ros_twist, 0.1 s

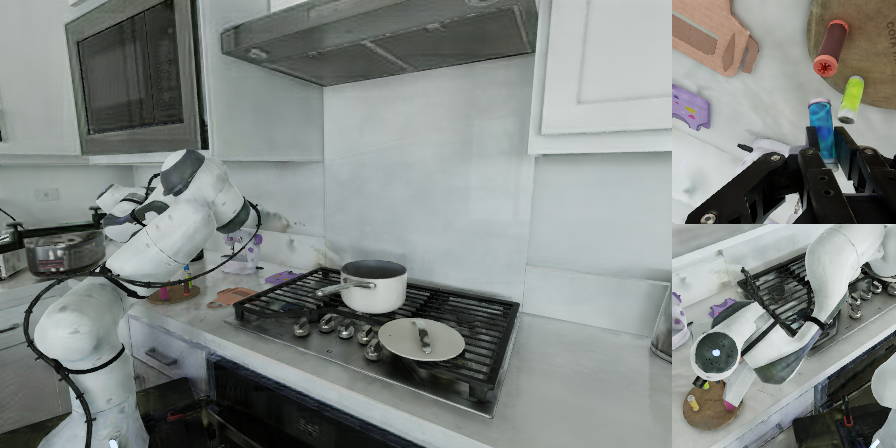R 500 -245 131, 18 -60 -78, 68 65 -34, 15. Camera -811 -56 465, 82 -54 -17, -55 -84 -1

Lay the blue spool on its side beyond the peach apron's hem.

twist: {linear: {x: -0.044, y: -0.119, z: -0.030}, angular: {x: -0.07, y: 0.33, z: 0.17}}
gripper: {position: 0.000}
